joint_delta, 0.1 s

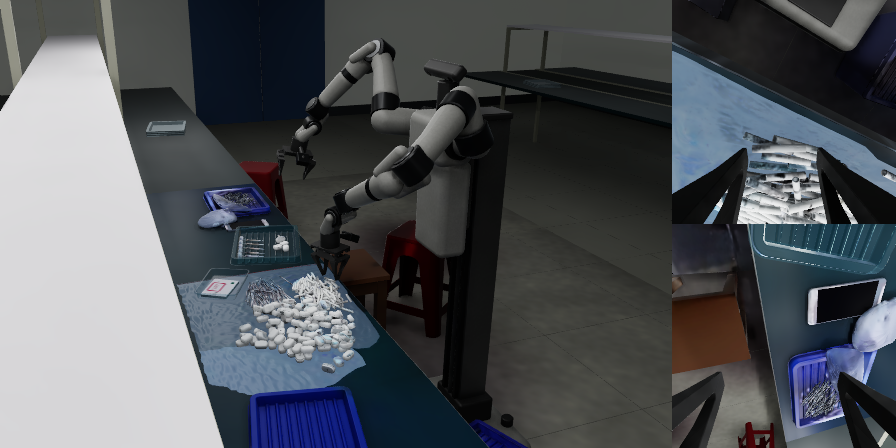R joints -9 137 -34 -119 17 -11 -27, 286 -532 189, 21 -13 -97, 97 -10 23, 84. L joints -64 25 -94 -101 -25 14 -61, 330 -18 29, -1 0 -100, -46 89 0, 51. Camera 928 1629 824, -33 -88 -34, -94 35 0

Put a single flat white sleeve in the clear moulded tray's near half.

R500500500500500500500501 L509494497511492500508501
